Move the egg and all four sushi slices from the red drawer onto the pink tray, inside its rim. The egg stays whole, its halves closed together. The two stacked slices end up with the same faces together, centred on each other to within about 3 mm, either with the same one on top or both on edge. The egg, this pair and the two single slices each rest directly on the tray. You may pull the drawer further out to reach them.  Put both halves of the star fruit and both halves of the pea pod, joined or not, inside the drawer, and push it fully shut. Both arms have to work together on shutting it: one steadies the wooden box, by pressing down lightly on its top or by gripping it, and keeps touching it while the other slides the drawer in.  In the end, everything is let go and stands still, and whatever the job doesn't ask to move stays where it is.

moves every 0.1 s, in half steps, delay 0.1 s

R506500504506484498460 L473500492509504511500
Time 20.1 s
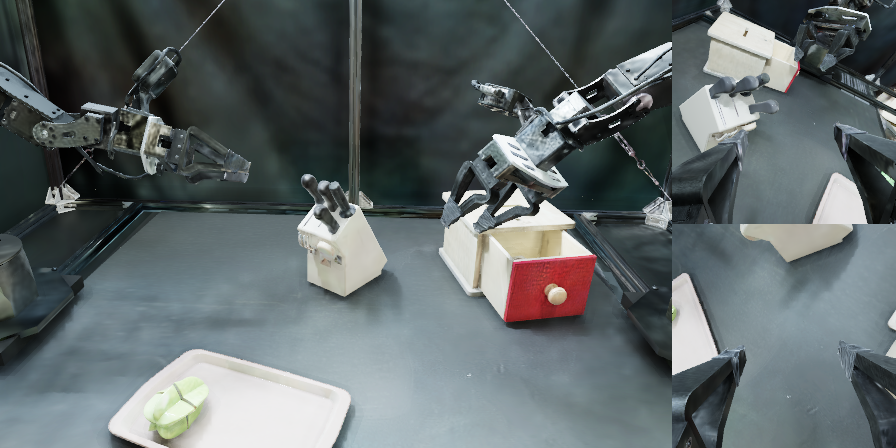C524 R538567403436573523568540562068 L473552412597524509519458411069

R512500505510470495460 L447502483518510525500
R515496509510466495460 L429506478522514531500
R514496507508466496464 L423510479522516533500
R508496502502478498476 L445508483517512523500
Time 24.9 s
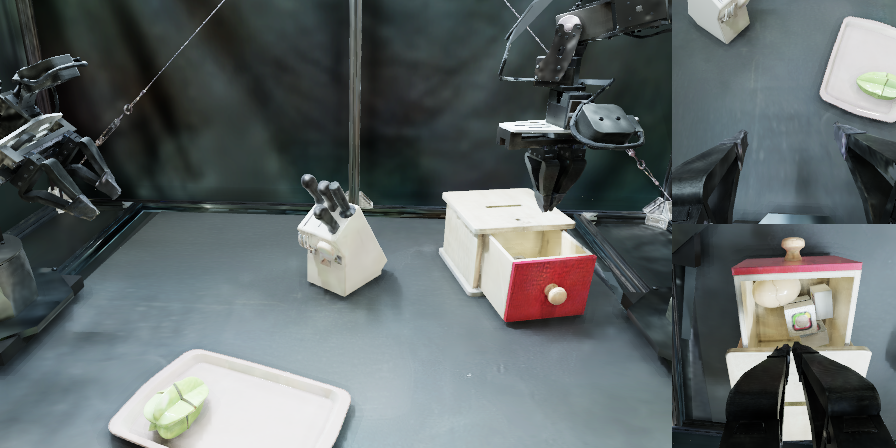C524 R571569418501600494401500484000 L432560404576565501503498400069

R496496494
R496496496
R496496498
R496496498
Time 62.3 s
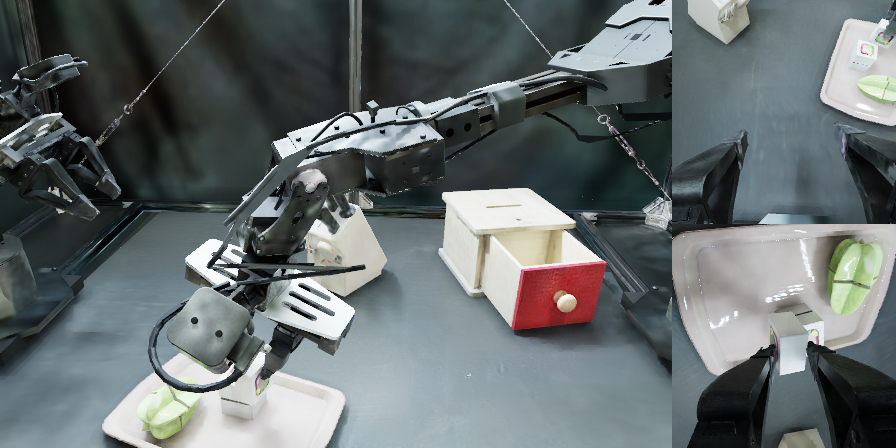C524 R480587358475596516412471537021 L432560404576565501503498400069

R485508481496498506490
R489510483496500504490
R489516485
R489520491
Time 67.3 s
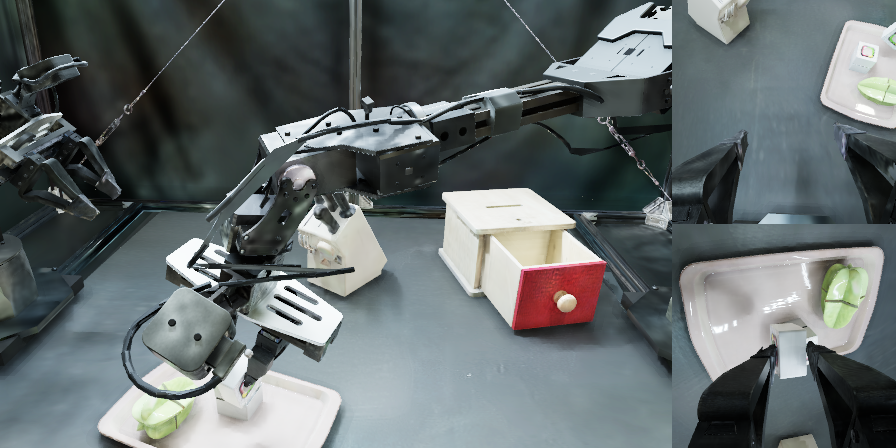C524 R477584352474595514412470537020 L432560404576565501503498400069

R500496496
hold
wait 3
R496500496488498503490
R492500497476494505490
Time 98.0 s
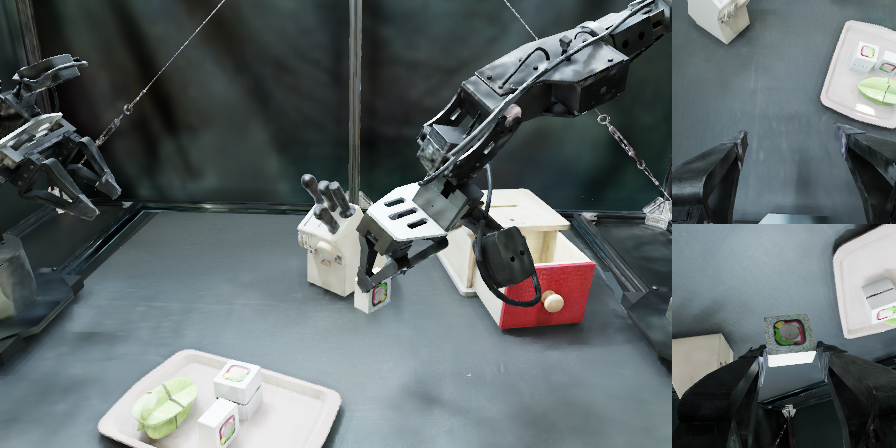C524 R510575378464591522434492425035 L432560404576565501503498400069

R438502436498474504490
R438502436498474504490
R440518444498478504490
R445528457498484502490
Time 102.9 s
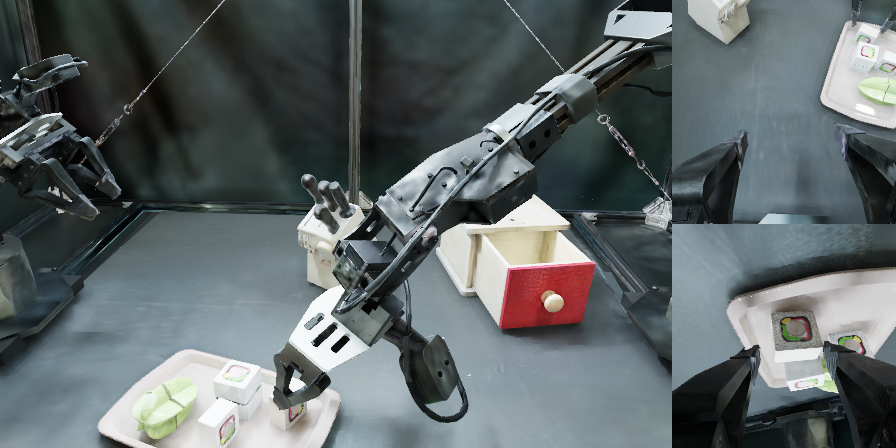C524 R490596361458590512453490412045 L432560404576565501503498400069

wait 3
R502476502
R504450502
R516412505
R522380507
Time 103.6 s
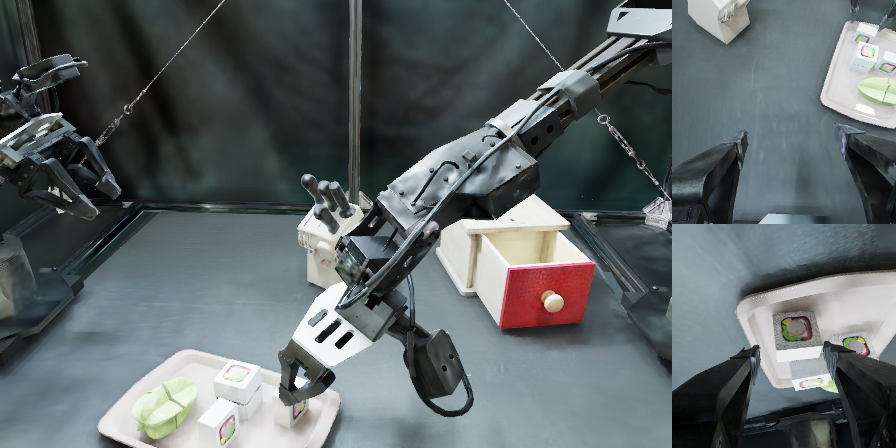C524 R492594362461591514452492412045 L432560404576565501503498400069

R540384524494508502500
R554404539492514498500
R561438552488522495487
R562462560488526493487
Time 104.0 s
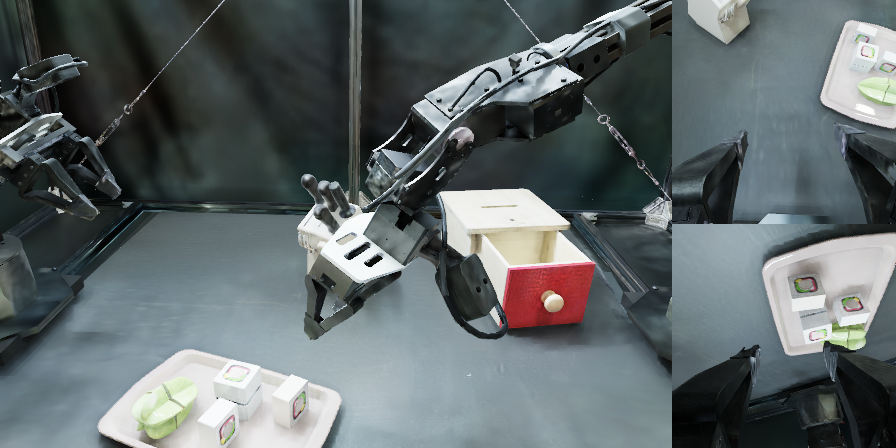C524 R499577366462592513448490415043 L432560404576565501503498400069

R556478557488528493493
R556482557488528493500
R557484555488528493500
R555484555488528493500
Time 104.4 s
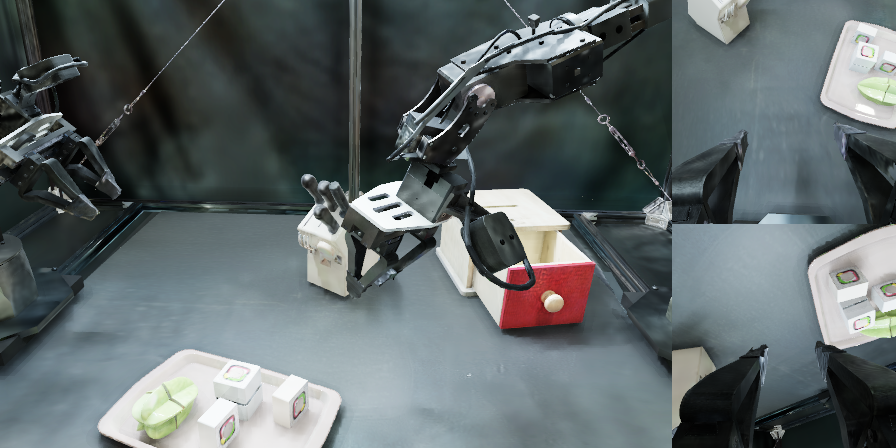C524 R510574376469594512434487426034 L432560404576565501503498400069

R555484555488528493500
R557484555487528491500
R555486553487528491500
R555486553487528491500
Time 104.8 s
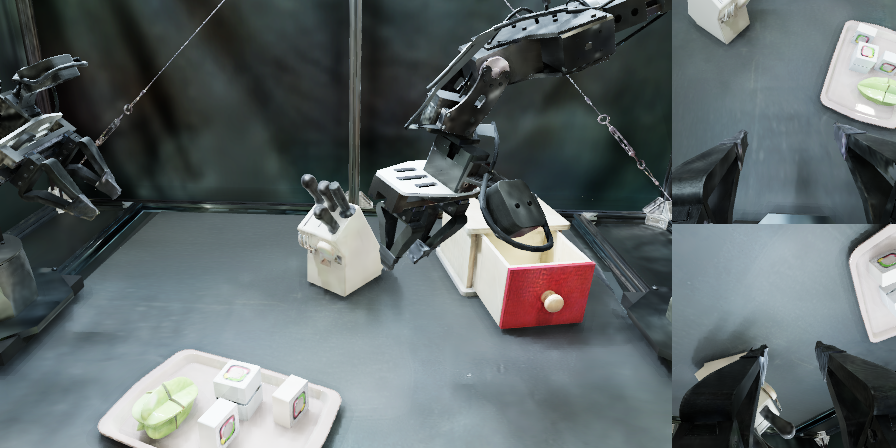C524 R520571386476596510422487439034 L432560404576565501503498400069

R557488555488530493500
R555490553488528493500
R555490553487528491500
R557490553485528491500
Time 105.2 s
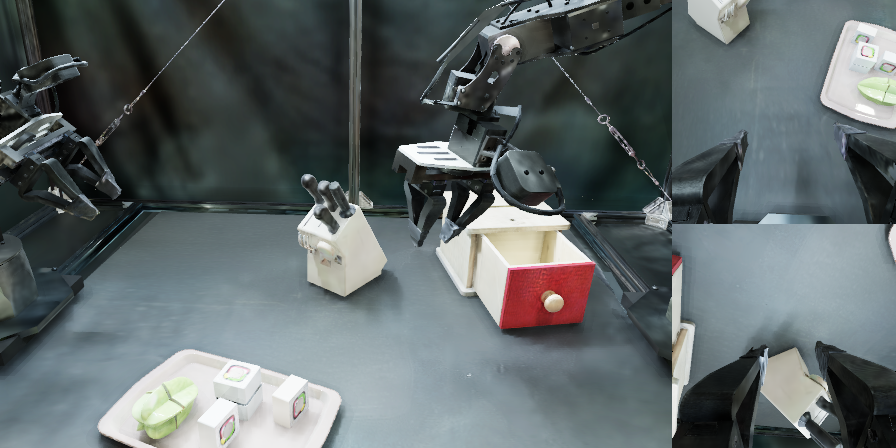C524 R529569395482598507412487454034 L432560404576565501503498400069

R555490551487526491500
R555490551487528491500
R557490553487528491500
R557490549487526491500
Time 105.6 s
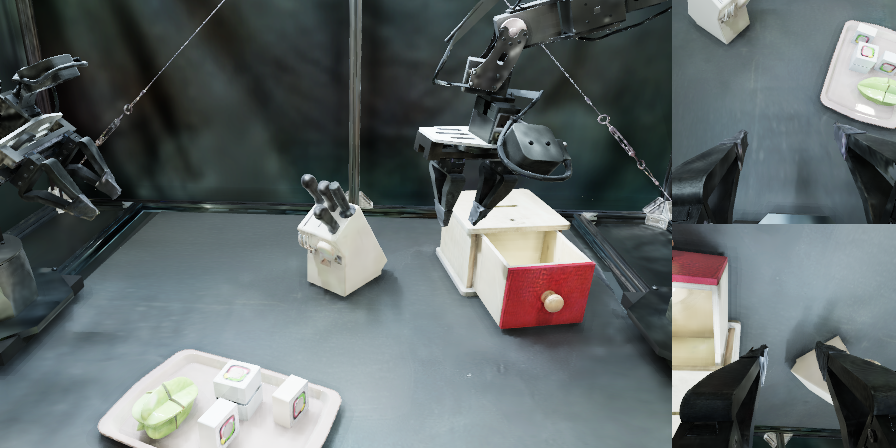C524 R539567405488599502405489471034 L432560404576565501503498400069

R563496544487520491500
R568500538489516491500
R568502532489514491500
R545502519494510492500
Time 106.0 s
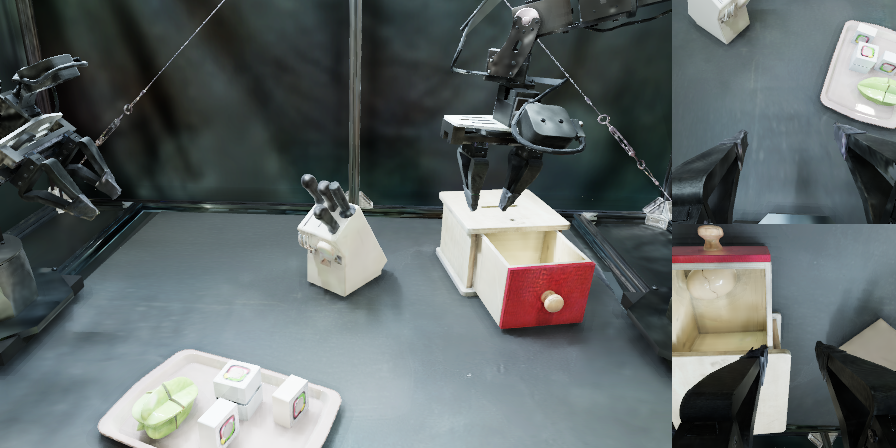C524 R551566413493600498401493484034 L432560404576565501503498400069

R537506510496504494500
R536508504496500494500
R540508506496498494500
R534506506496500494500
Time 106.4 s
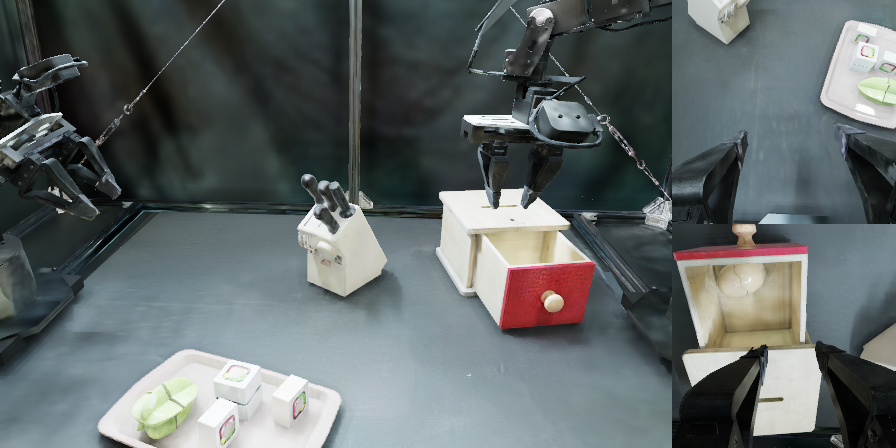C524 R558567416497600496401496487034 L432560404576565501503498400069

R528508504496500494500
R522508503
R520508503
R518506503
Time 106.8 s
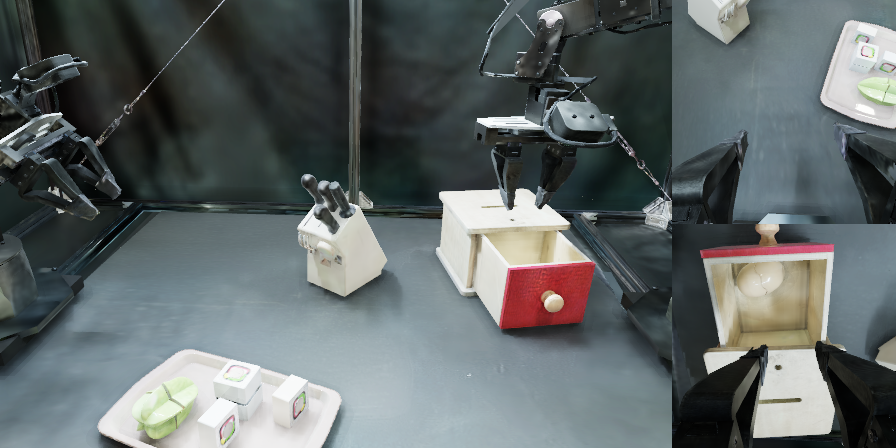C524 R563568417499600495401498487034 L432560404576565501503498400069

R518506503498498496500
R518506501
R512506499
R506504500
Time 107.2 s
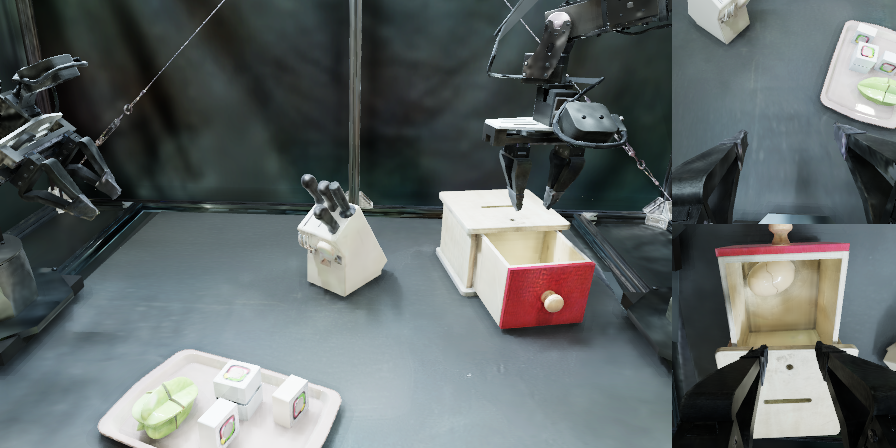C524 R566568417499600495401499487034 L432560404576565501503498400069

R504504500
R502504500
R500504500
R502506498
R502506498
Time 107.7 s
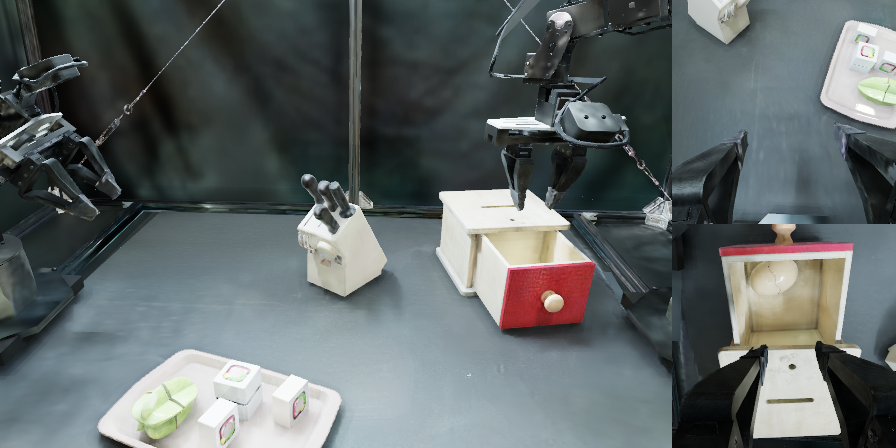C524 R566568418499600495401499487034 L432560404576565501503498400069

hold
hold
hold
hold
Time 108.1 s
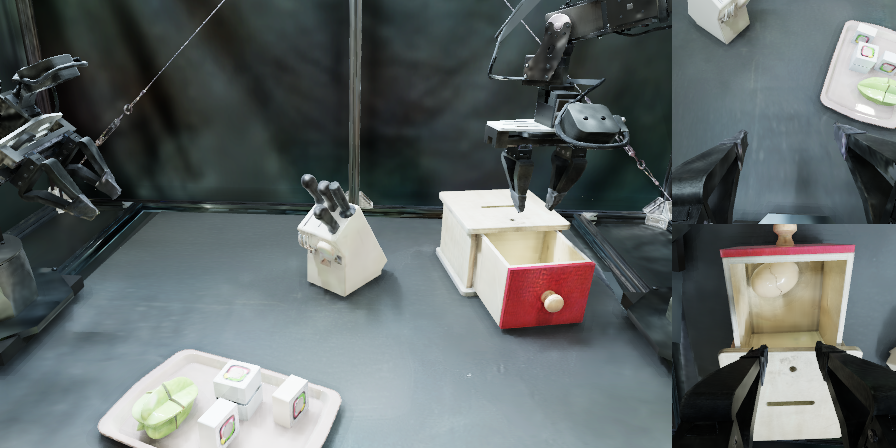C524 R566568417500600494401499487034 L432560404576565501503498400069

hold
R505510490498514492500
R509520481499528486500
R512526475499536480500
R512528471499536480500
R514528471499534480500
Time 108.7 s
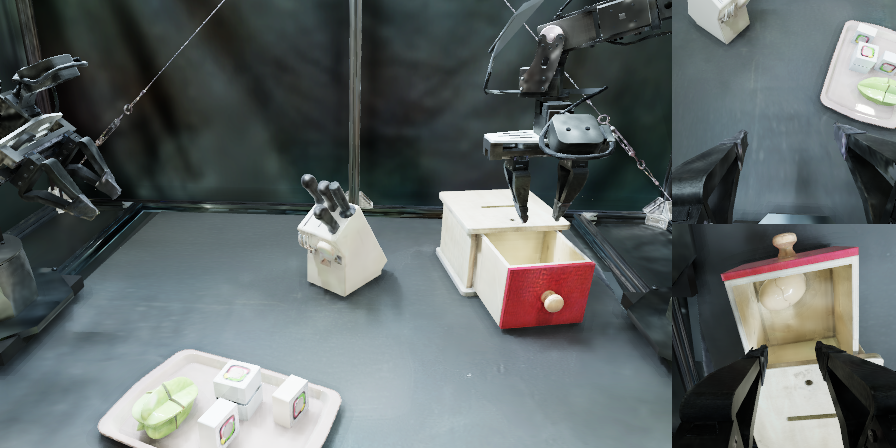C524 R568572415507599492400508505034 L432560404576565501503498400069

R514528471499534480500
R511538477499524486500
R509548483499516490500
R503536490500506496500
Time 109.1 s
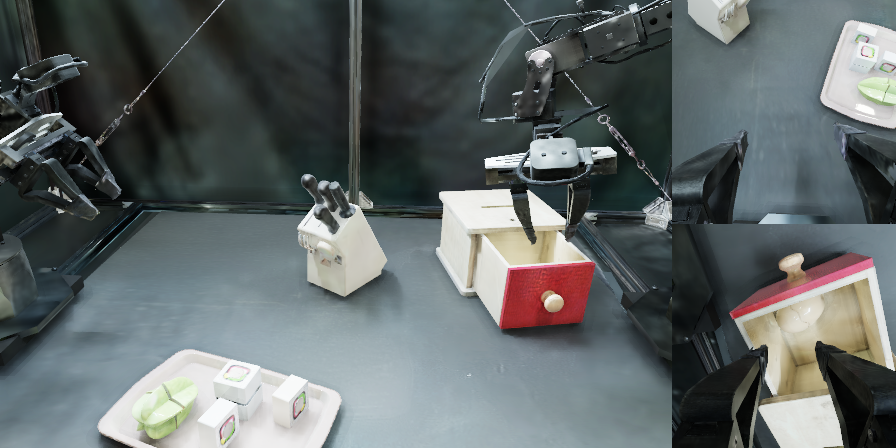C524 R571578411516598488405519524034 L432560404576565501503498400069

R500532494
R498532496
R496532496
R496528496
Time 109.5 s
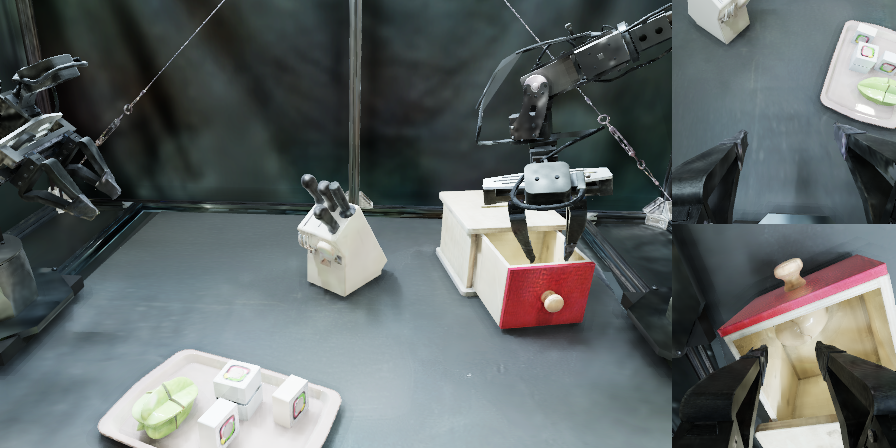C524 R571584410517598488406520526034 L432560404576565501503498400069

R496520498
R496516498
R496516498
R496516498
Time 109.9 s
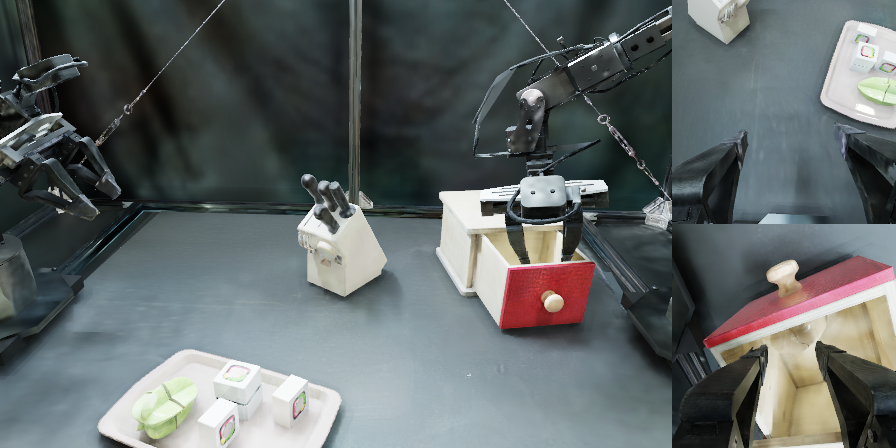C524 R571588411517598488406520527034 L432560404576565501503498400069

R498516498
R498514498
R498508498
R498504496
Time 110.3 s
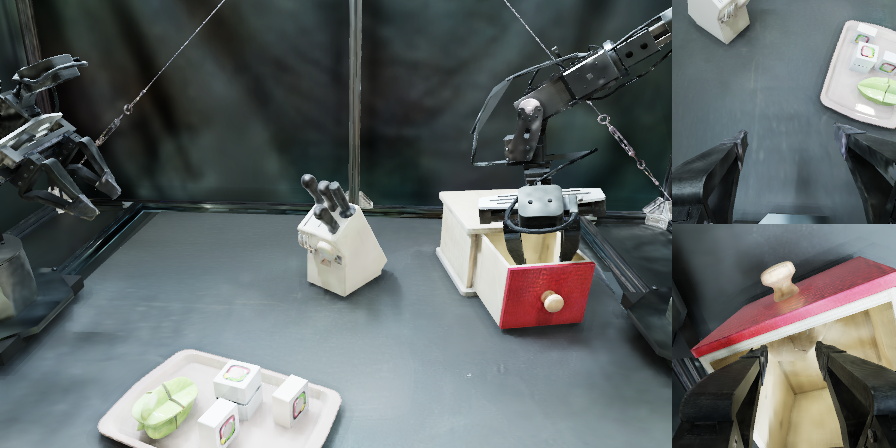C524 R570591411517598488406520527034 L432560404576565501503498400069

R498502496
R498500496
hold
hold
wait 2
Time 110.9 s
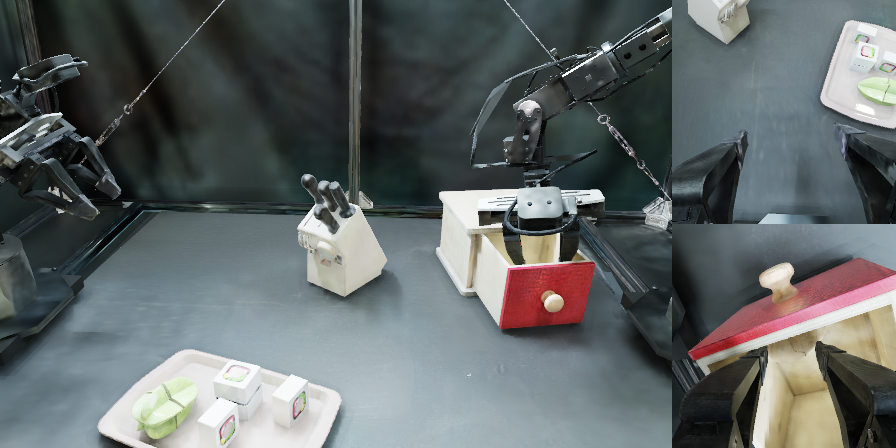C524 R570591410517598488406520526034 L432560404576565501503498400069

hold
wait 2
R500504500
R500508500500500498500
R500512500
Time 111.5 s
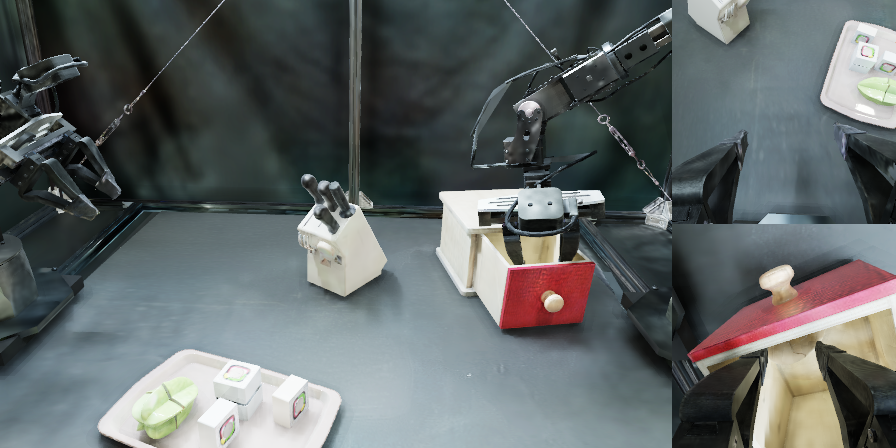C524 R570591410517598488405520526034 L432560404576565501503498400069

R500514502498500496500
R495512508509500509500
R485508515517500523500
R481502517522494531500
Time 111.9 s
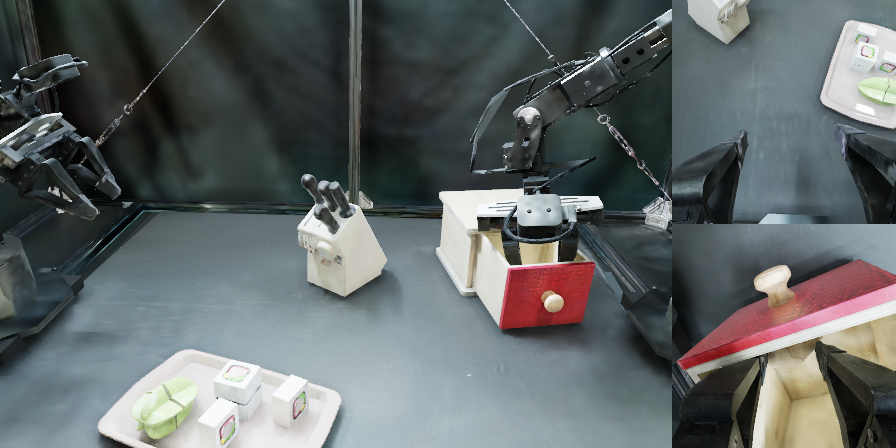C524 R570593411514598490405517526034 L432560404576565501503498400069

R481502517522488531500
R487504513515474521500
R491504509507462512500
R494504506504458506500
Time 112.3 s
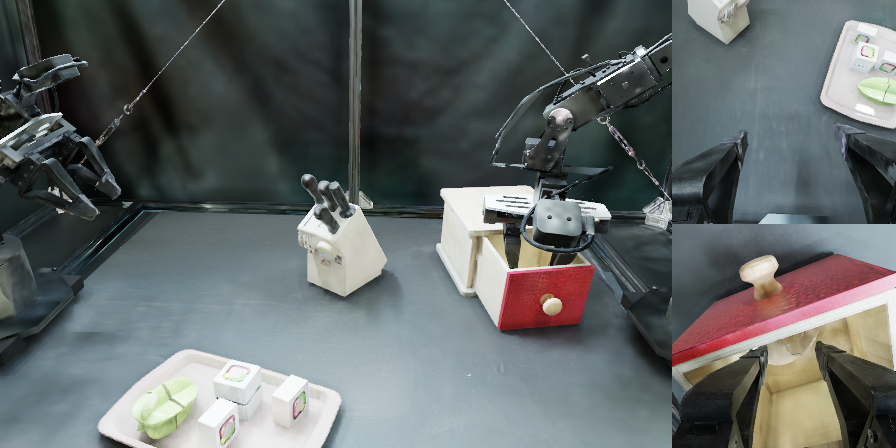C524 R567593413499600502401499516034 L432560404576565501503498400069

R496504506502458504500
R498504506502458504500
R500504506500458504500
R502504506504460500500
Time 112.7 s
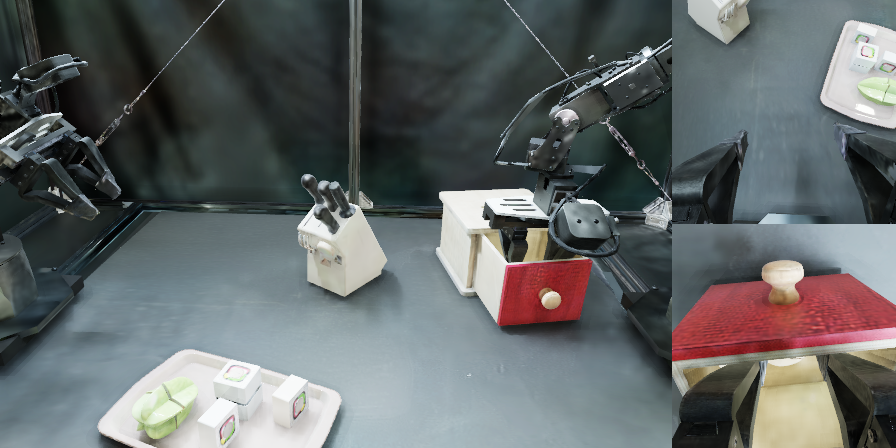C524 R566593413495600503401495487034 L432560404576565501503498400069

R502506506506462498500
R504506506510458495500
R504506504510456495500
R506506502510456493500
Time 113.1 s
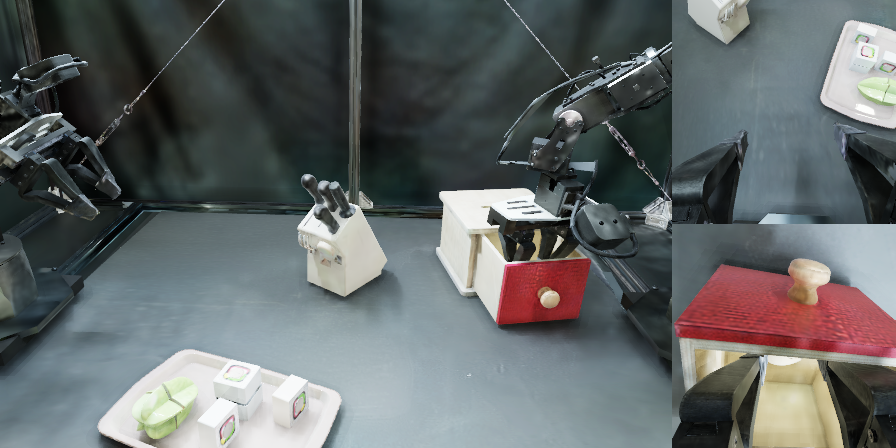C524 R566593414494600506407497462034 L432560404576565501503498400069

R504506502510456493500
R504506502508472494500
R504504502504488496500
R504494502502496500500
